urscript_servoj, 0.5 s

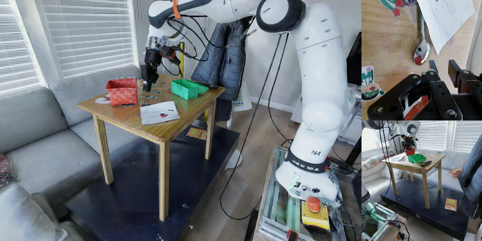R joints -15 28 15 -83 26 100 -17, 660 99 79, -12 55 -83, -13 82 56, 22. Camera 141 687 375, 43 -74 -51, -86 -51 2
servoj([-0.2583, 0.4813, 0.2599, -1.4430, 0.4568, 1.7533, -0.2938])
rq_move(190)

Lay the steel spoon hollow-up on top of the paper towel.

servoj([-0.2683, 0.4820, 0.2710, -1.4740, 0.4899, 1.7830, -0.3368])
rq_move(188)
